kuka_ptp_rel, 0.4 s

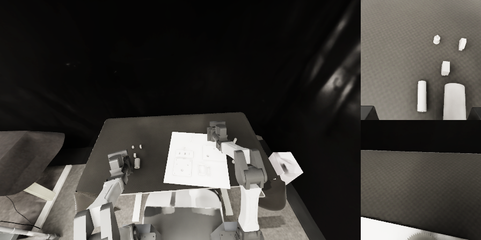R joints 5 123 79 15 0 0, 572 -205 42, 87 7 -49, 8 -100 0, 55. L joints 15 79 36 3 -1 0, 334 344 51, 74 21 -64, 27 -96 0, 33. Camera -58 20 865, 70 0 -72, -2 -100 -2

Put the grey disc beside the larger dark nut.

R: PTP_REL {A1 0.00, A2 0.63, A3 -0.01, A4 -0.11, A5 -0.01, A6 0.00}
R: GRIP(54.9)
L: GRIP(32.8)
